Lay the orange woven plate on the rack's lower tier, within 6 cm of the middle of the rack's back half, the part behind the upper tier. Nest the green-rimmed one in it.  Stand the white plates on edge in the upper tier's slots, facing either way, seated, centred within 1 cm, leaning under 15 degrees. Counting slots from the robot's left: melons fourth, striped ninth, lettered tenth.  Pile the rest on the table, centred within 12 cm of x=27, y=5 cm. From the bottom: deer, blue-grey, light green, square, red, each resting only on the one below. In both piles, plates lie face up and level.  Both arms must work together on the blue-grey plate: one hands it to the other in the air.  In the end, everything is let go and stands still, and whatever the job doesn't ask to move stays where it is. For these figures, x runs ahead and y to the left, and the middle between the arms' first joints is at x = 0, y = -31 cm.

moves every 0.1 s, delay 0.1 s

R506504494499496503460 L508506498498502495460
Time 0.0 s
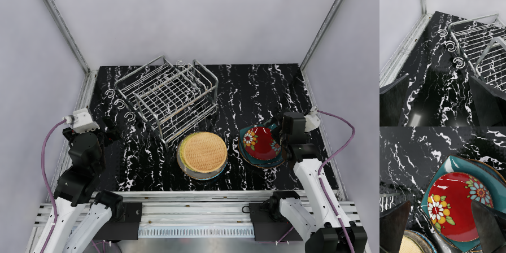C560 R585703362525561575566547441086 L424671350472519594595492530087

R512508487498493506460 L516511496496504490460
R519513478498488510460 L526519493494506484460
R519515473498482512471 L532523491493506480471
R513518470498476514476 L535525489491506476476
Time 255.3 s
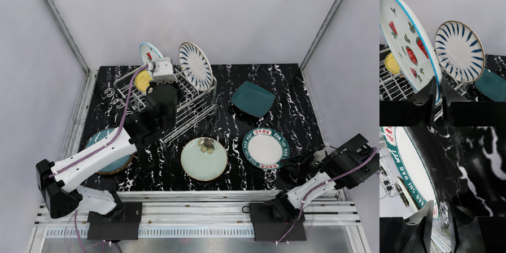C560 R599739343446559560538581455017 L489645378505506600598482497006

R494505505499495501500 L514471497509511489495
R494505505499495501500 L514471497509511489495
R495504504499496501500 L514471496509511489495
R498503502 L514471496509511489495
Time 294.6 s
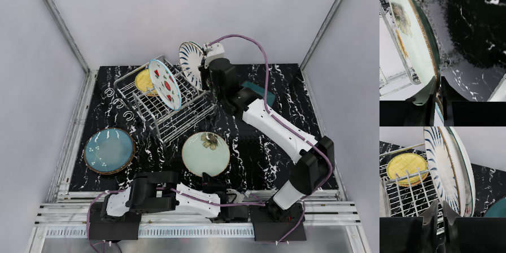C560 R514661399469528591595501532004 L516729326503547588496588453006

R501501484 L485464492506502496495
R502501478 L484461493507501495495
R504501472 L478460493508501496495
R506500475 L482470495507501497495
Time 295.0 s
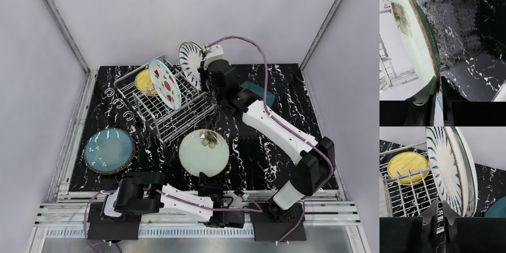C560 R513662396468528591594500533004 L512717323509542590498591458006

R509499474 L481469495507501497495
R511502473 L480468496508501497495
R512505469 L476463495508501497495
R510505473 L480467496507501497495
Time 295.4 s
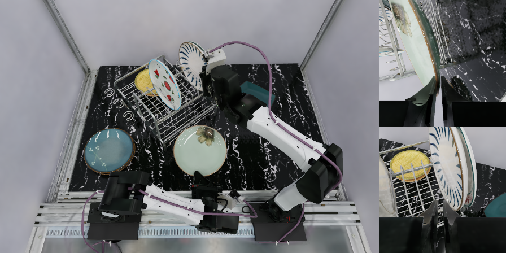C560 R515660390468526591594500533004 L508707320512536592501593463006

R510505475 L478465498508501496495
R511507477498503499500 L476465500508501497495
R511512475497503499500 L472463500509502498495
R509512478497502499500 L477469500507502498495
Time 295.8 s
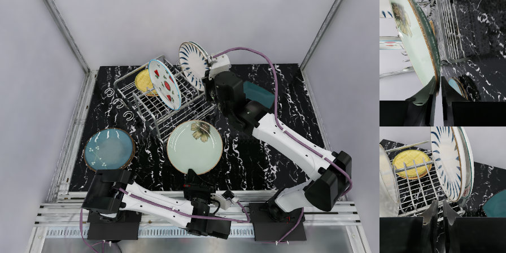C560 R516658384468524592594499533004 L502696319517530594506595469006

R509512483497502499500 L475469503507501498495
R507511489496502499500 L473470506507501498495
R506513491496502499500 L468469507508500498495
R505514491496502499500 L474475506507500499495
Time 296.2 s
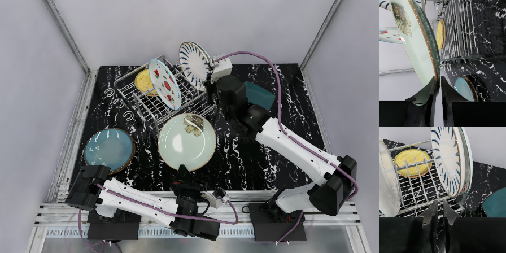C560 R517658382468523592594500533004 L494686319520525595511596473006

R505514491496502499500 L471477509506499498495
R505513491496502499500 L468481512506499499495
R505513491496502499500 L462482515505498499495
R504513491496502499500 L470484512504498499495
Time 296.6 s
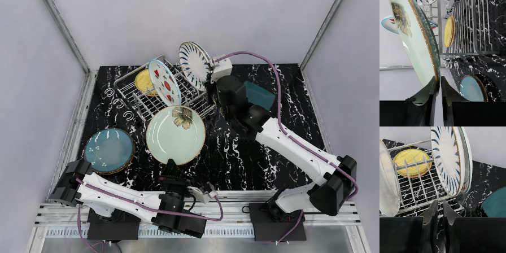C560 R517658382468524592594500533004 L485678322521520596516596477006

R504513491496502499500 L470488514504496499495
R504513491496502499500 L468493516503494500495
R504513491496501499500 L461497520502492501495
R504513492496501499500 L467498517501493501495
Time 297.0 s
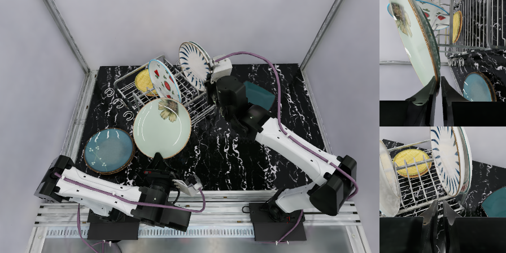C560 R517658382469524592595500532004 L475674326519518597522595479006

R504512492496501499500 L466501516500492500495
R504509493497501499500 L467506516500491501495
R504508494497501499500 L462511518499489502495
R504508494 L469509514499490503495
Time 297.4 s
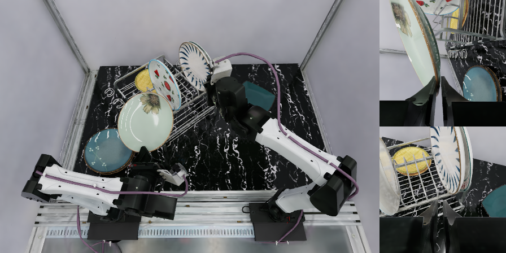C560 R518659382469525592595500532004 L463674331511518598529593480006

R504508494 L471513512497490502495
R504507494 L473519511496489503495
R504507494 L468527512494486504495
R503507494 L476524509494489503495
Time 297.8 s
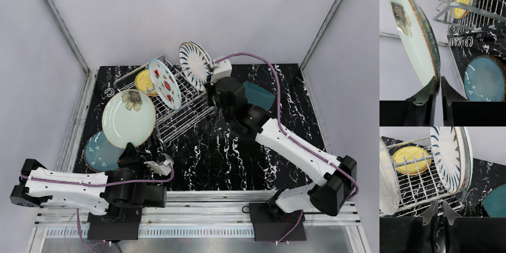C560 R518659382469525592595500532004 L453676335502518598533593482006

R503507494 L479528507492489501495
R503507494 L482535506490490501495
R504507494 L478544507487487502495
R504507494 L485538505487491501495
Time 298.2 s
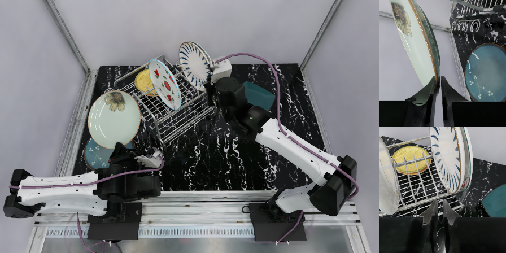C560 R518659382469525592595500532004 L440683338486520597537592487006

R504507494 L490540504487492500495
R504507494 L494544503487493499495
R503507494 L491552504486491499495
R503506495 L494545503487493498495
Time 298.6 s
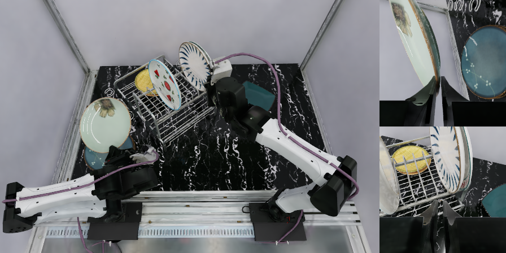C560 R518660381469526592595500532004 L432692338474526593538591485006

R502505496 L497545503487494496495
R501504498 L501543503488496495495
R501504498 L500546503488495495495
R501503498 L501544503489496495495
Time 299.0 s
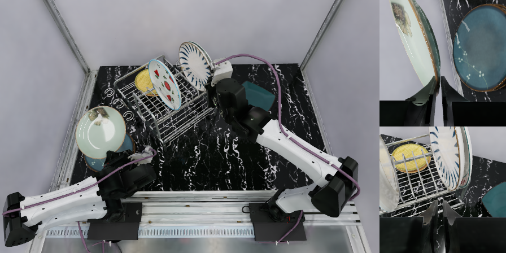C560 R518660381469526591595500532004 L428701338466531589539591483006

R501503498 L507531504491499494495
R501503499 L508527504492500493495
R501503499 L509525504493500493495
R501503499 L507526503493500494495
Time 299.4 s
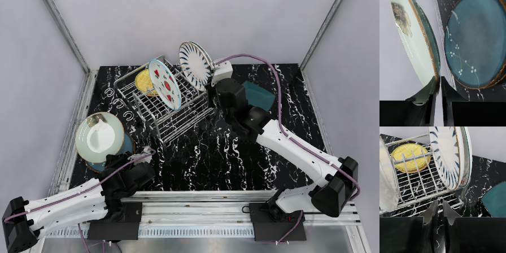C560 R518660381470527591595500532004 L425709338462535585541589481006

R501503499 L507526503493500495495
R501503498 L508523503493500495495
R501503499 L508522503493500495495
R501502499 L508522503493501495495
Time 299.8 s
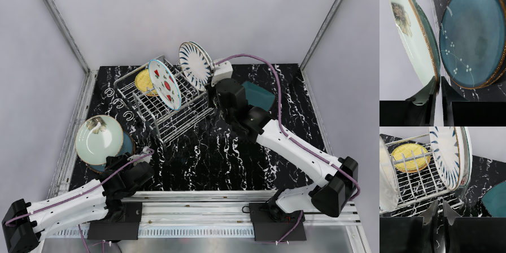C560 R518660380470527591595500532004 L424712338460537584542589481006

R500502499 L508522503493501495495
R500502499 L508521503493501495495
R500502499 L509517503494501495495
R500502499 L510514503495502495495
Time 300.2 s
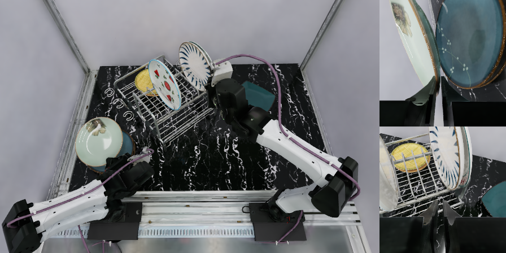C560 R518660380470527591595500532004 L423715338459539583543588480006

R500502499 L511513503495502496495
R500502499 L510513503495502496495
L510513503495502496495
L510513503495502495495
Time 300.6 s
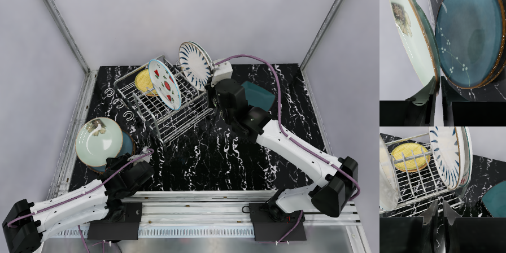C560 R518661380470527591595500531004 L423715338459539582543588480006

L510513503495502495495
L510513503495502495495
L510512503495502496495
L510512503495502496495
L510513503495502496495
L509512502495502496495
L510512502495502496495
L509512502495502496495
L509512502495502496495
L509512502495502496495
L509512502495502496495
L509512502495502496495
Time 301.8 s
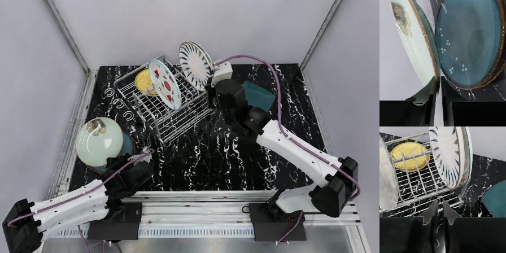C560 R518661380470527591595500531004 L424715338459539583543588480006

L509512502495502496495
L507510502496502496495
L505506501498501497495
L503503501
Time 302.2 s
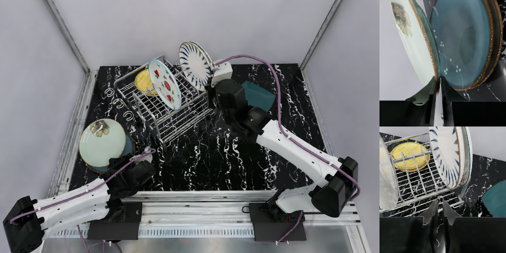C560 R518661380470527591595500531004 L425718338461543582545586476006

L502501501
L502501501
L502501501
R508508501500499495516 L502501501
R515516502500498490516 L502501501
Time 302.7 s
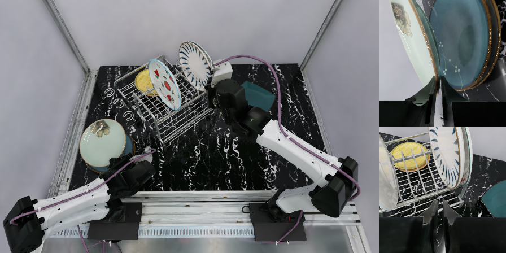C560 R518661380470527591595500531005 L425718338461543582545586476006

R524527503500497483513 L502501501
R528531505500496479500 L502501501
R523522506501496482500
R523521507502495481500
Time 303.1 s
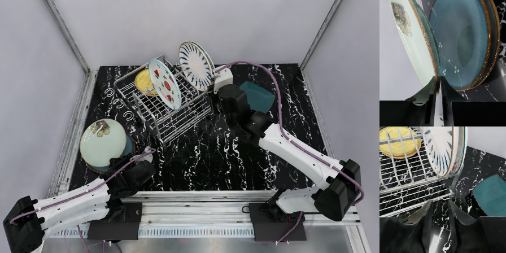C560 R526671380474534590593485533019 L426718339462543582545586476006

R523522507502494480500
R522520506502495483500
R524521508502494481500
R524521509503493480500
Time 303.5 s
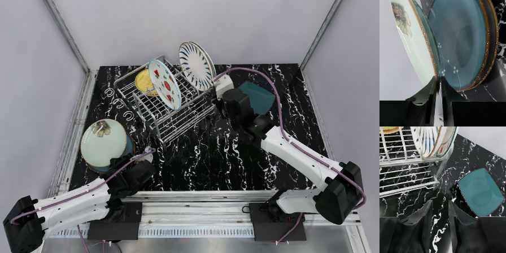C560 R533679380477541588588470536019 L426718339462544582546586476006

R520515509503494483500
R523518509503494482500
R523519509503493481500
R521516509503494484500
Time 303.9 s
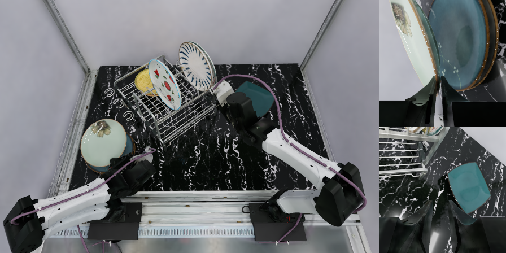C560 R541687380481545587580455540019 L426718339462544582546586476006

R524520509503494482500
R524519510504493481500
R520515510504494484500
R523517510503494482500
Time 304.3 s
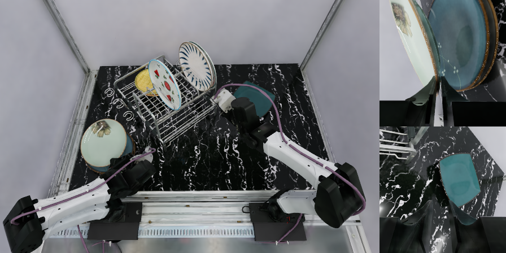C560 R549697381487550586569442544019 L426718339462544581546586476006

R523516512504493480500
R519514511503494483500
R523520511502494481500
R524522512502493480500
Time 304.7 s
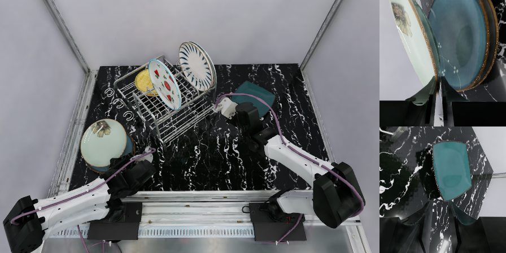C560 R556702381492551585556432546019 L426718339462544581546586476006

R521520512502494483500
R523524511501494480500 L499505502497498502495
R522523513502493479500 L499511503494495504495
R517516513502494483500 L499511503494496503495
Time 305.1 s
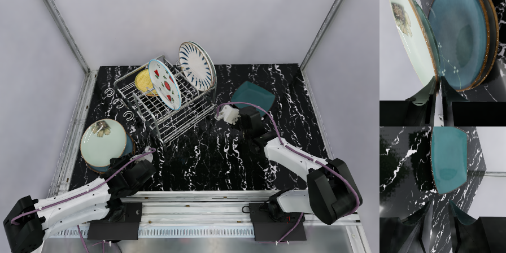C560 R562709382497553585543424549019 L425719339460544581545586475006

R520519515501494481500 L501517505493495504495
R519517518502494479500 L504518508493493502495
R519519521502494479500 L504522510492490504495
R518522521501495479500 L504524510491489505495
